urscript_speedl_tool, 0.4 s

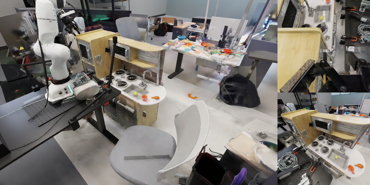R -594 392 1474, 60 75 -26, -55 16 -82, 50. Camera 903, 0 60 80, 100 -1 0

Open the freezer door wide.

speedl(in_tool([-0.092, 0.039, 0.020, 0.17, 0.14, -0.66]), a=5)
rq_move(110)
